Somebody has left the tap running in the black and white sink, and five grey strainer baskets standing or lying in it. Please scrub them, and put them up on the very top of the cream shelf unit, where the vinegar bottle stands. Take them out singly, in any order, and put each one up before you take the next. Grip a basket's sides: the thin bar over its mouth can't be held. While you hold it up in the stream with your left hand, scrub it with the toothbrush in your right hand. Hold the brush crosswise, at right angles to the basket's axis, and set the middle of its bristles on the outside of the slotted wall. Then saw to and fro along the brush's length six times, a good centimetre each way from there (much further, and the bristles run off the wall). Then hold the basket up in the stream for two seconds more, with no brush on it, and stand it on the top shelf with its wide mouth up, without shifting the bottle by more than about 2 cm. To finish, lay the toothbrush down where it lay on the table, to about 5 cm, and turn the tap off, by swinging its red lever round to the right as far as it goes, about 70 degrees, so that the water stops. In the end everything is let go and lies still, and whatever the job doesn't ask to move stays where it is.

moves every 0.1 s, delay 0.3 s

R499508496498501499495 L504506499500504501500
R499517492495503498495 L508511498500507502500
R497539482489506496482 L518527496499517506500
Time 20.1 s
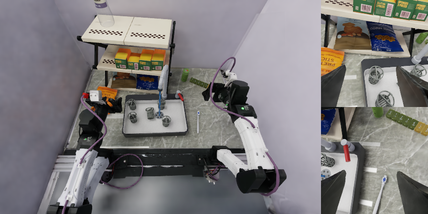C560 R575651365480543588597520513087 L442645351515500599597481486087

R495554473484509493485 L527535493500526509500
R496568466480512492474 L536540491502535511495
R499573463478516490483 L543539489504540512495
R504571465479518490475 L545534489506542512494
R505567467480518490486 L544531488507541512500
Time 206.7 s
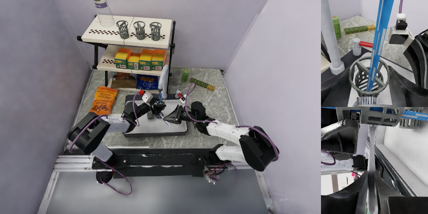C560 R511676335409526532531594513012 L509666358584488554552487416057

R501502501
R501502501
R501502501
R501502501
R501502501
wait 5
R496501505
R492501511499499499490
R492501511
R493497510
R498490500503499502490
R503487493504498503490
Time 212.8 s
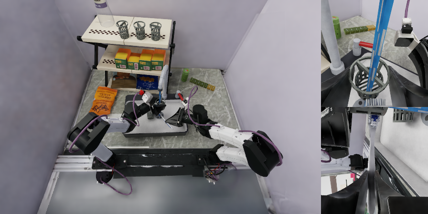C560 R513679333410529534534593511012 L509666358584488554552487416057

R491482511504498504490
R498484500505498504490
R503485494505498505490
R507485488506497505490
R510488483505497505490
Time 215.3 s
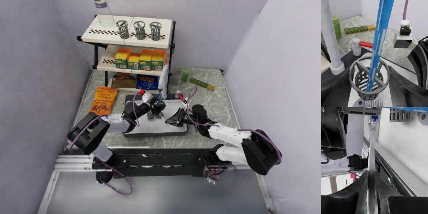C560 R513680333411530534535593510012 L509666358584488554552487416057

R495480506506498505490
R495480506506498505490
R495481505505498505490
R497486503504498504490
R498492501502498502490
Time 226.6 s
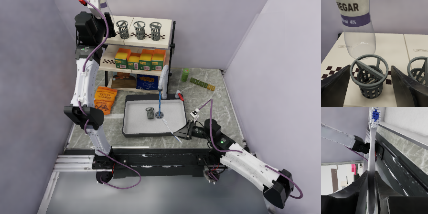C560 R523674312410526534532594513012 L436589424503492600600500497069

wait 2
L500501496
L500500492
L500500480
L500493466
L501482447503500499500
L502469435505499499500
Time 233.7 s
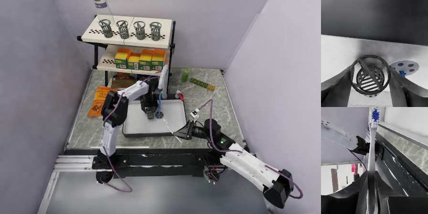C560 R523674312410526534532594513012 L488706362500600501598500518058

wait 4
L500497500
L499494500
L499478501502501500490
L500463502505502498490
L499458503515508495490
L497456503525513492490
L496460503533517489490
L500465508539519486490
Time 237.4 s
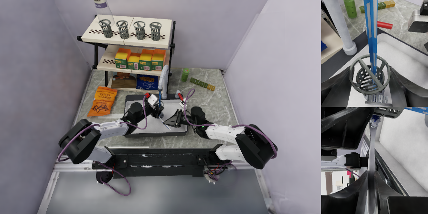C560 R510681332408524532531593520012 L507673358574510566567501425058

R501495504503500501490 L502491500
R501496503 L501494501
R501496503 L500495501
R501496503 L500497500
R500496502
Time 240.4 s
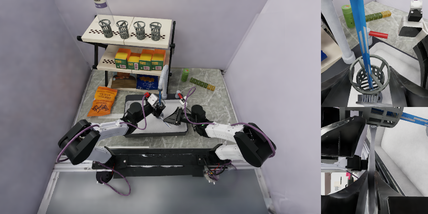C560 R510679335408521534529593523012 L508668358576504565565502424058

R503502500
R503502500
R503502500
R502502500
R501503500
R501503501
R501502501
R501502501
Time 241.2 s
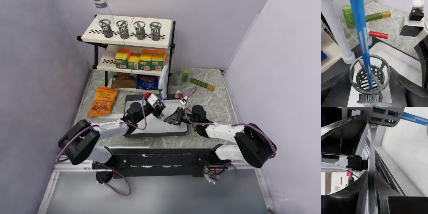C560 R511678335408519534528593524012 L508668357576504565565502424058

R501502501
R501502501
R501502501
R500502501
R500502500
R500502501
R500502501
R500502500
R500502501
R500502500
R500502500
R500502501
R500502501
R500502500
hold
R496501506
R492501511499501498490
R492501511
R493498510
R500496501
R504496495503501501490
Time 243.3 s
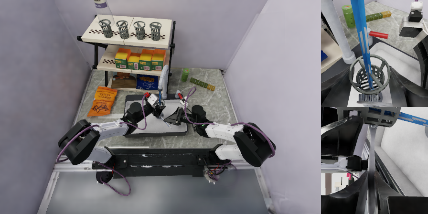C560 R511679335408521534529593522012 L508668358576504565565502424058

R508496489503501502490
R511497484504500502490
R508496487503499502490
R503494493503499502490
R496494502502498501490
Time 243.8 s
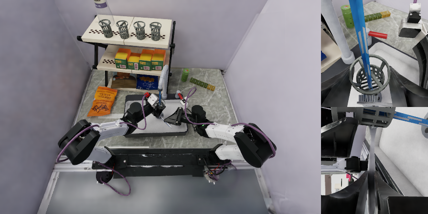C560 R512680334409522536531593521012 L509668357576503564564501424058

R491494508
R487494514
R483492519501498501490
R486489515503498502490
R490485509504498503490
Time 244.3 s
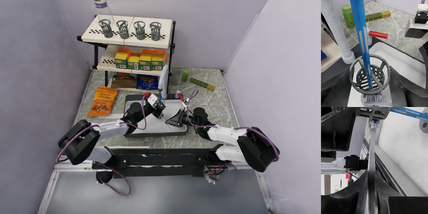C560 R513681333410523536532593520012 L508668357576504565565501424058

R497486499505498504490
R502486492506498504490
R506487486506498504490
R510488482506498504490
R506489486505497504490
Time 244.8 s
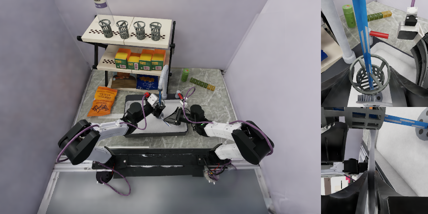C560 R511682337410525536533593518012 L508668358576504565565501424058

R502492491504497503490
R495494501502497502490
R490494507502497501490
R486493512501497501490
R483489517502497502490
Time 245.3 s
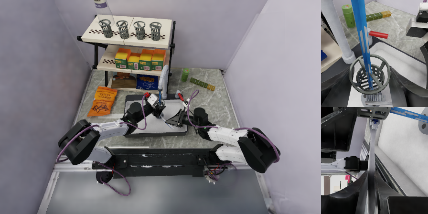C560 R514680333410522538531593521012 L508668357576504565565501424058

R485486513503496503490
R489486508504496503490
R497486498505497504490
R502486491505497504490
R506487485506497504490
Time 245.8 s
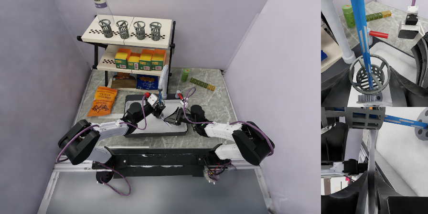C560 R511682337411525537534593518012 L508668358576504565565502424058

R510488480506497504490
R507491485505497504490
R502493490503496503490
R495494500502496502490
R490494507501496502490
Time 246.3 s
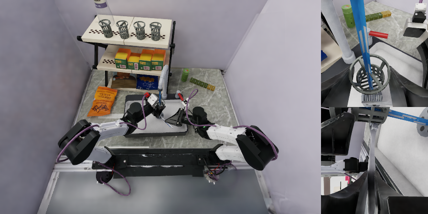C560 R514681334410523538532593520012 L508668357576504565565502424058

R486493512501496501490
R482487517502496502490
R484482513504496504490
R488482507505496504490
R496482497506496505490
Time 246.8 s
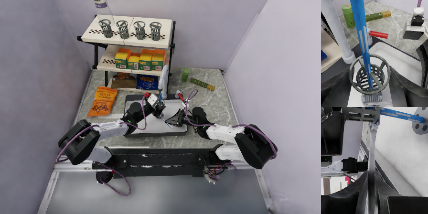C560 R513683335411526538534592517012 L508668357576504565565502424058

R501483490507496505490
R505483485507496505490
R508485480507496506490
R505485484507495505490
R501486489506495505490 L498502502
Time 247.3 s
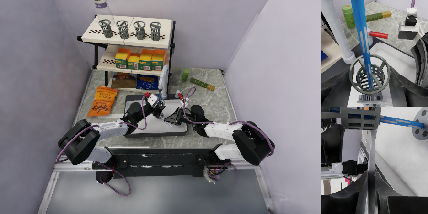C560 R512683337411526538535592517012 L509668357576503565565502424058

R493486499505495504490 L499502502
R488488506503495503490 L499502501
R484487511503495503490
R481485516503495503490
R484483512505495504490
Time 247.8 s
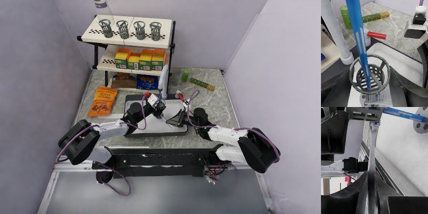C560 R515682334411524539534592518012 L509668357577503564564501423058

R488483506505495504490
R496484496506496505490
R501484490507496505490
R505484484507496505490
R509485480507496506490
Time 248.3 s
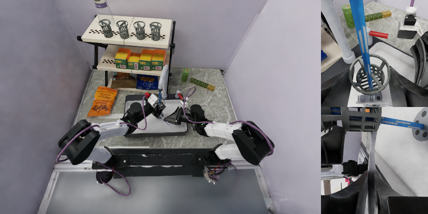C560 R512683338411527538535592516012 L508668357576504565565502424058

R505487484506496505490
R501490490505495504490
R493490500504495503490
R489490506503495503490
R485489512503495503490
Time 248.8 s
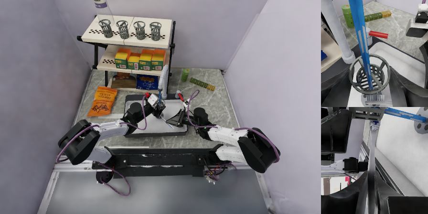C560 R515681334411524539533592519012 L508668357576504565565502424058

R481484516504495503490
R483479512506495505490
R487479506506495505490
R495483495506495505490
R500483488507495505490
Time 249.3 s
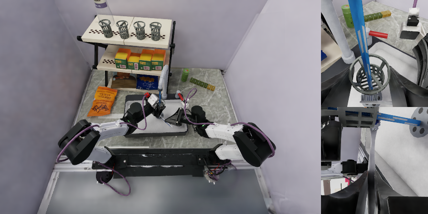C560 R513683337412527539535592516012 L509668357576504565565502424058

R504484483507495506490
R508484478507495506490
R504484482507494506490
R499484488506494505490
R491483498505494505490
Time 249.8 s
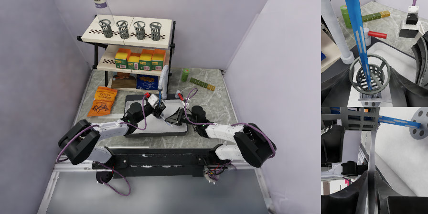C560 R514683336412526540535592516012 L509668357577503564564502423058

R487483504505493504490
R487483504505493504490
R487482503505493505490
R490482499506494505490
R491483497506494505490
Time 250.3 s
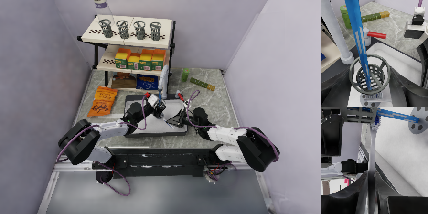C560 R515683335413526541535592516012 L509668357577503564564501423058

R492482497506493505490
R491482497506493505490
R492483497505494505490
R493483497505494505490
R494484496506495505490
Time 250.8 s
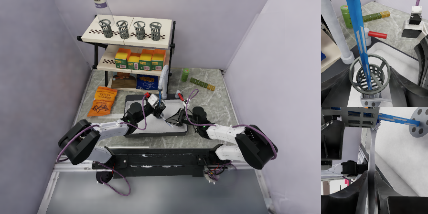C560 R514683336412526541535592516012 L509668357576503565565501424058

R494484497505495505490
R495486498505496504490
R496487499505497503490 L501502499
R497489500504498503490 L500503499
R498491501504499502490 L500504499
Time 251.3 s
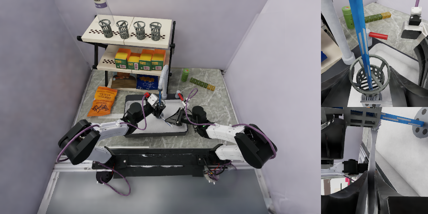C560 R513682336411525539533593518012 L509668357576502565565502424058

R499492502504500502490 L500505500
R499493503503501502490 L500506500
R500494503503501501490 L500506500
R500495504503502501490 L500506500
R500495504503502501490 L500506500
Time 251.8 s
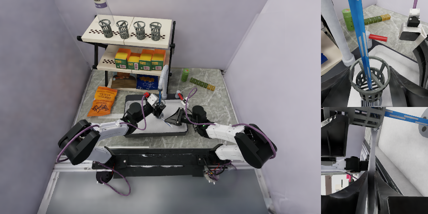C560 R513681335409523536531593520012 L509667357576501565565502424058

R500496503 L500506500
R501496504502502501490 L500506500
R501496504 L499506499
R500497503 L499506499
R500497503 L499505499
R500499502 L500505499
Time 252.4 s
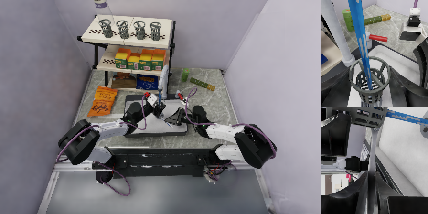C560 R512680335409522536531593521012 L509666358576501565565502424058

R500501503 L500505499
R499504501 L499506499
R498509500 L499507499
R497512499 L499508498
R495514497 L500508498
R495514495 L500508497
R494515493498502498490 L501508497497501501490
R497512495496504498490 L501508496498502501490
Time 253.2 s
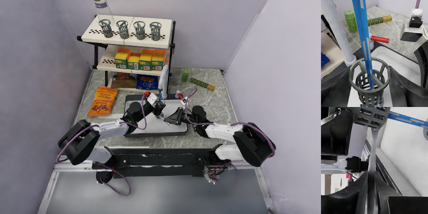C560 R511679335409519536529593524012 L508666358575500566566503425058

R500510497493506497490 L501507496
R505508501491508497490 L501506497498502499490
R508505502489509496490 L501503498498503496490
R510506504488509495490 L501502499498504493490
R510510505485510494490 L501498500499505490490
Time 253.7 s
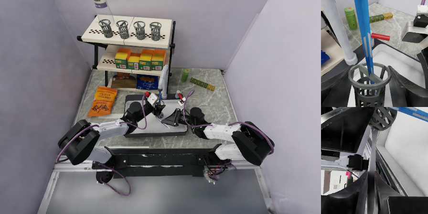C560 R507677332407515533525592529012 L508667358575503566566503425058

R509511506485509494490 L500494501500505488490
R508508507486508495490 L498491503501504487490
R508510507487507495490 L498488503502503488490
R509513508488505495490 L498487503502502489490
R509514508489505496490 L497488503503500492490
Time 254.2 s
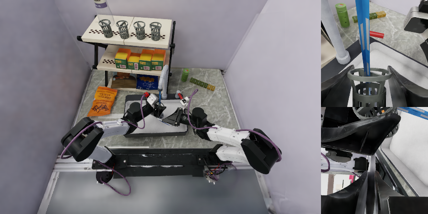C560 R509672332409515538525593525012 L510670357579502561561495421058

R509514508490504496490 L496489503503499494490
R507515506490504496490 L496491503503499496490
R507515505491504496490 L496491503504499497490
R506515505491505495490 L496492503504499497490
R506516505490505495490 L497493503504499497490
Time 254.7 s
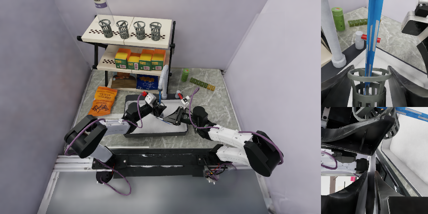C560 R510671333409516539526594522012 L510669357581496559558489419058

R506516505491504495490 L497494503503499498490
R505517504492504495490 L498495502
R504516501493503496490 L500494501
R503516499494502496490 L501493499
R502516499494501496490 L502493499
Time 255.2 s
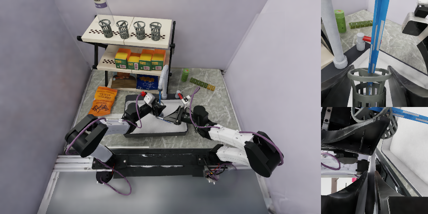C560 R511671334410517540526594520012 L509669358580494559559489420058

R502516498495501495490 L502493499
R502515498496500496490 L502493499
R502515498496500496490 L501493500
R502514497496500496490 L501493500
R502514497496500496490 L500493501
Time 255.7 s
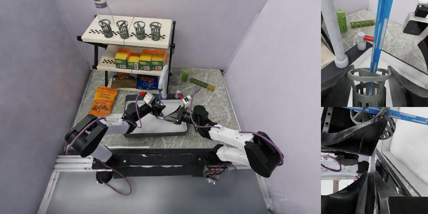C560 R511671335411518541527595517012 L509669358580494560559489420058

R502513497496500496490 L501493500
R501510497497499497490 L500493501
R500508497 L500493500
R499503496 L500493501
R499500495501497501490 L500494501
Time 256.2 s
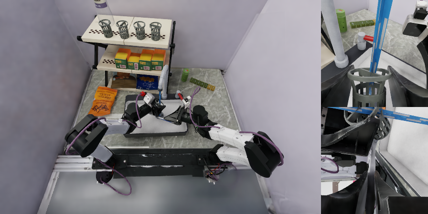C560 R511673335412521542529595514012 L509669358580494560559489420058

R499498496501497501490 L500494500
R499498496 L501494500
R499498496 L501494500
R499498497 L500495501
R500498498 L500496501
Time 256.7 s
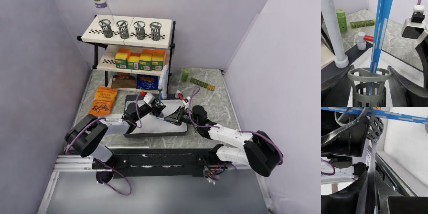C560 R512675335413524543531594512012 L509669358580494560559489420058

R500498499 L500496501
L501497501
L501497501
L501497501
L501498501
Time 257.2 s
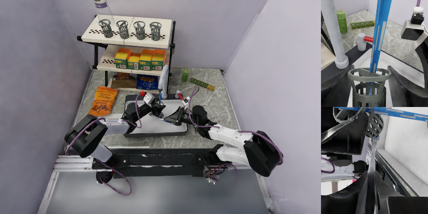C560 R511675334412523541531594512012 L509668358580494560559489420058

hold
hold
hold
hold
hold
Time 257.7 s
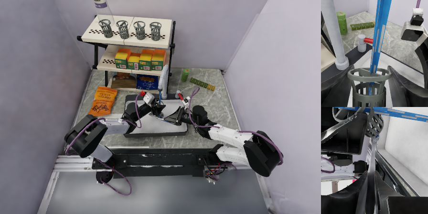C560 R511675334412523541530594513012 L509667359580493560559489420058

hold
R503499498
R507498497
R516497493
R523496490
R530499486
R533501484497499497490
R534503487498501492490 L499503500
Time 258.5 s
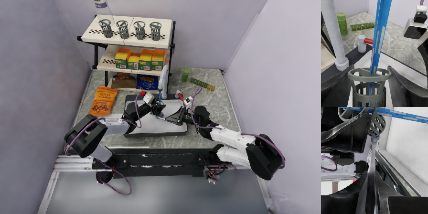C560 R514672334412520542529595515012 L509667359580492559559490420058

R533506489497503489490 L499504499
R535510493497506481490 L499504499
R538510499498509475490 L500504499
R542506505501513469490 L496508499497499503490
R545507508502516464490 L492512499495497505490
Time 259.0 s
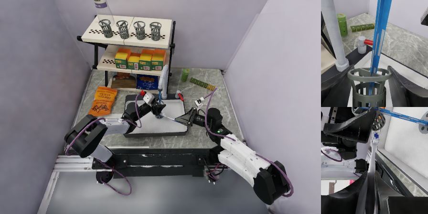C560 R528668331415520548532593519012 L509666359580492559559490420058

R548514510502519461490 L482524499490494511490
R552517511502521459490 L474534498486491516490
R554519512503523459490 L465547498481488522490
R555518512505523459490 L458560498477486526490
R553521513506523459490 L453572497473484530490
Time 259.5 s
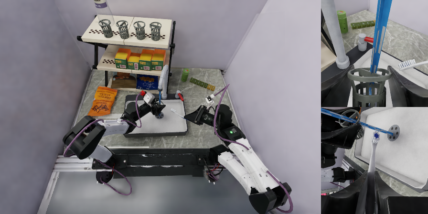C560 R541666335434539564563576519012 L508667358579496561560490421058

R553523514507523460490 L450576495471483532490
R551530516509524461490 L448573494471483532490
R549540517509524462490 L448565495472483532490
R544551516508523465490 L459552496479487525490
R539547517509521468490 L470546495485491518490
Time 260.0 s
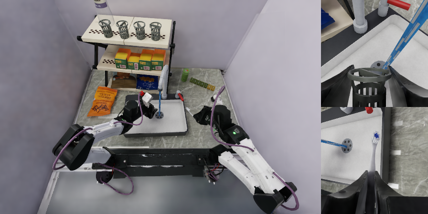C560 R557672340472553580591540505012 L494683358565531569575492434058

R529535516509517478490 L480543494489495512490
R519524513509512487490 L486537494493496508490
R510515509505508494490 L489531495495497505490
R505512504501505498490 L491526495497498504490
R502512500495504499490 L494518497498499502490
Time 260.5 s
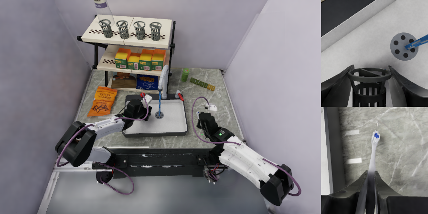C560 R569694343509554584599503488012 L484698358547557568583498444058

R502516495490503500490 L495511498
R502521491486502501490 L495509498499499501514
R502523489483502501490 L494509498
R501524488481501501490 L494510497498498502517
R500526486480501501490 L494510497498498502506
